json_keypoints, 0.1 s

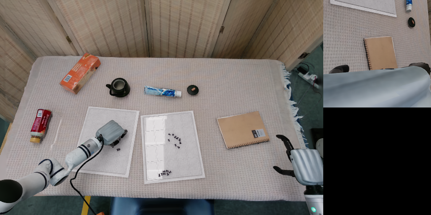R 332 -424 196, 49 42 -77, 85 -5 52, 103, tips -17 69 145, -20 159 147, -29 79 93, -42 84 75, -56 85 63. L 447 186 7, -17 -26 -95, 77 -64 4, 16, tips 6 98 114, 25 117 142, 24 81 82, 39 86 72, 57 83 68. Camera 208 -20 875, 42 1 -91, -2 -100 -2
{"right": {"points": [273.8, -474.8, 288.1, 279.5, -421.6, 164.3, 384.7, -427.2, 227.9], "thumb": [-17.5, 68.8, 144.5], "index": [-19.6, 159.3, 146.6], "middle": [-29.0, 79.2, 93.1], "ring": [-41.9, 84.1, 75.3], "little": [-56.4, 85.3, 63.2]}, "left": {"points": [466.7, 217.1, 121.7, 460.8, 174.9, 8.1, 432.9, 197.9, 6.8], "thumb": [5.7, 98.4, 113.9], "index": [24.9, 117.0, 142.0], "middle": [23.5, 80.6, 82.1], "ring": [39.1, 85.9, 72.3], "little": [57.3, 83.0, 67.8]}}

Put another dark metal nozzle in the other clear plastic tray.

{"right": {"thumb": [-17.4, 68.8, 144.5], "middle": [-28.9, 79.2, 93.0]}, "left": {"points": [466.6, 217.5, 119.8, 456.2, 178.0, 6.1, 435.3, 195.3, 5.3], "thumb": [5.2, 99.1, 112.0], "index": [24.7, 114.0, 140.8], "little": [57.2, 83.0, 67.8]}}
